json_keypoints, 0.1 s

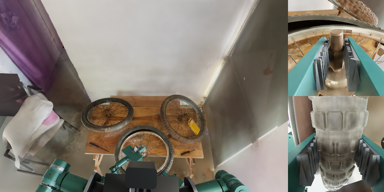R 133 -166 127, 57 76 -29, -21 -21 -95, 36. L 320 9 167, 64 -68 -36, -64 -73 24, 17. Camera -91 -12 1548, 55 2 -83, 4 -100 0
{"right": {"points": [64.6, -257.4, 162.0, 139.4, -159.9, 153.5, 127.4, -171.4, 100.0]}, "left": {"points": [242.8, 90.2, 210.3, 308.0, -4.5, 171.2, 331.3, 22.3, 162.3]}}

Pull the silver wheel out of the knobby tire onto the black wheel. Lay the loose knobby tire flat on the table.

{"right": {"points": [62.0, -259.4, 142.1, 133.9, -165.2, 120.6, 130.9, -169.5, 101.3]}, "left": {"points": [239.5, 94.1, 210.2, 311.7, 3.8, 176.6, 324.3, 18.3, 170.7]}}
